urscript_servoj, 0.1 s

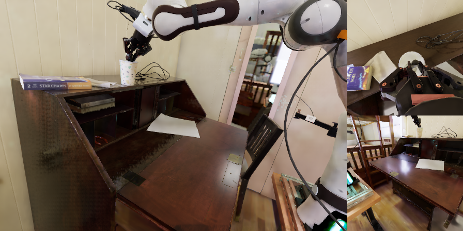R joints -4 29 1 -72 -18 139 -146, 853 -81 380, 60 -23 -77, -42 -91 -5, 29. Camera 347 590 417, 33 -88 -33, -91 -40 15
servoj([-0.0737, 0.5093, 0.0237, -1.2619, -0.3140, 2.4306, -2.5546])
rq_move(172)

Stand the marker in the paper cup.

servoj([-0.0756, 0.5231, 0.0260, -1.2358, -0.3122, 2.4192, -2.5594])
rq_move(80)
